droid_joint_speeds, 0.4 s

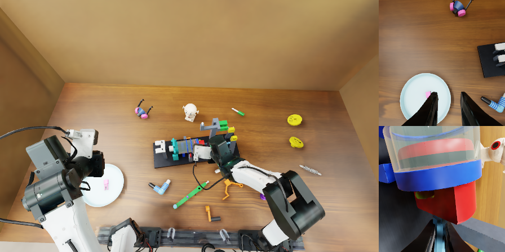R joints 32 100 46 10 10 -66, 379 -43 61, 68 25 -69, 72 -4 69, 11. L joints 34 60 80 -75 16 28, 224 338 312, 63 6 -77, 3 -100 -5, 24. Camera 12 40 895, 49 1 -87, 3 -100 0

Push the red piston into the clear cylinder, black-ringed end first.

[0.03, 0.01, 0.03, -0.03, 0.02, 0.00, 1.00, 0.00, 0.00, 0.00, 0.00, 0.00, 0.00, 0.75]
